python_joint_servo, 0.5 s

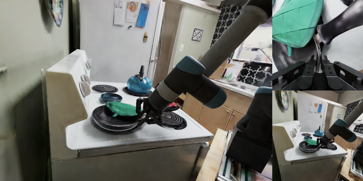R joints -141 -64 126 -178 -101 111, 391 425 42, 46 13 -88, -84 -23 -48, 7. Camera 134 823 323, 57 -76 -31, -76 -63 14
arm.servo_j([-2.465, -1.122, 2.193, -3.107, -1.762, 1.932])
arm.gripper.move(0.007)

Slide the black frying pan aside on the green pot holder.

arm.servo_j([-2.426, -1.070, 2.135, -3.076, -1.826, 2.058])
arm.gripper.move(0.000)
